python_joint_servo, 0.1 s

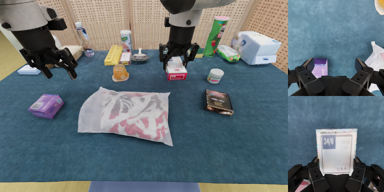R joints -8 17 20 -132 -11 148 -25, 518 -136 85, 2 0 -100, 0 -100 0, 61. L joints 7 2 -4 -148 0 150 -35, 444 275 105, 1 0 -100, -11 -99 0, 84. Camera 113 -12 337, 70 0 -71, -1 -100 -2
right.servo_j([-0.139, 0.288, 0.342, -2.307, -0.183, 2.587, -0.444])
right.gripper.move(0.061)
left.servo_j([0.124, 0.027, -0.068, -2.588, 0.002, 2.621, -0.617])
left.gripper.move(0.084)

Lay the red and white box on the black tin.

right.servo_j([-0.196, 0.159, 0.365, -2.440, -0.112, 2.583, -0.545])
right.gripper.move(0.021)
left.servo_j([0.089, 0.096, -0.091, -2.502, 0.017, 2.594, -0.690])
left.gripper.move(0.085)
